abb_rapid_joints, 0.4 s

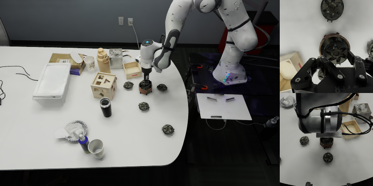R joints -1 38 0 -126 -4 165 1, 528 6 98, 0 1 -100, -3 100 1, 58. Camera 533 977 1140, 3 -64 -77, -100 -4 0
MoveAbsJ [-0.9,38.2,0.4,-126.3,-4.0,164.6,0.7], vmax, fine, tool0;
g_MoveTo 58.0;

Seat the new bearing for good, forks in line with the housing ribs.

MoveAbsJ [0.0,41.2,-0.4,-124.3,-4.6,165.8,1.0], vmax, fine, tool0;
g_MoveTo 17.5;
